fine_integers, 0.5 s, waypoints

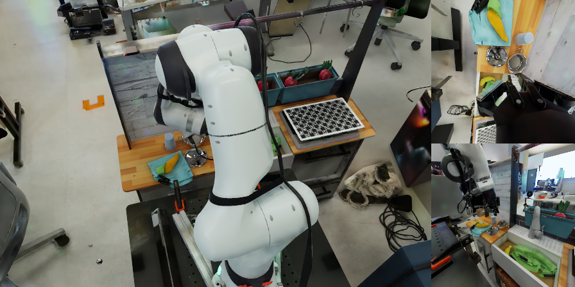R 585 9 153, 29 0 -96, 93 25 28, 23. Camera -274 148 1166, 60 -14 -79, -22 -98 0
58546,939,15309,17719,22937,2622,2266

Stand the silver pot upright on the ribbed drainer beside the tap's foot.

59353,3618,9194,20472,20641,2907,2215
